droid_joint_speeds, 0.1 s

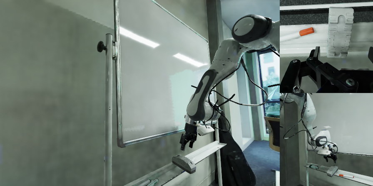R joints -23 19 9 -140 6 174 -15, 542 -134 134, 29 -3 -96, 10 100 0, 88. Camera 127 676 394, 70 -71 10, -71 -71 -2

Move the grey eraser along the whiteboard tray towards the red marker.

done
